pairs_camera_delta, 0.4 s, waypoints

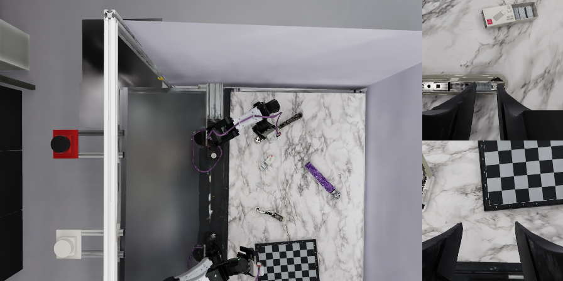R 196 556 1795, 81 0 59, 1 100 -1, 68. L 268 -19 1912, 35 73 59, -83 53 -17, 27. Camera 1995, -3 0 -100

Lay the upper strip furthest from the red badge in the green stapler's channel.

R: position x=+0 y=+0 z=+0 rotation rx=-0.1 ry=+0.1 rz=+0.0 grip=+1 | L: position x=-4 y=+72 z=-23 rotation rx=-0.9 ry=+5.1 rz=+16.4 grip=-1
